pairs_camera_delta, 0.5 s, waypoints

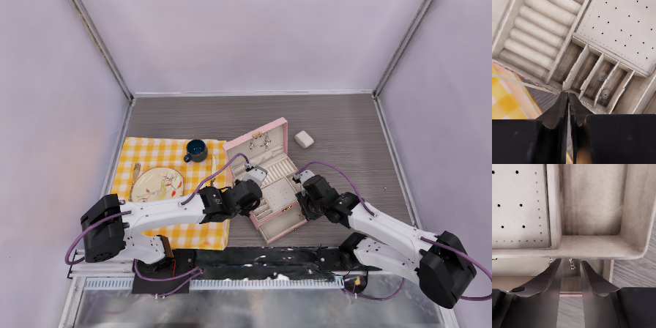R 213 161 952, -24 3 97, 87 -43 23, 19. L 7 123 901, 38 -14 92, 84 47 -27, 0. Camera 947, -1 -50 -87

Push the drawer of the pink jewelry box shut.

R: position x=+12 y=+5 z=-44 rotation rx=+12.5 ry=+3.1 rz=+0.9 grip=-19 | L: position x=-2 y=+6 z=+3 rotation rx=-1.0 ry=-0.4 rz=+0.6
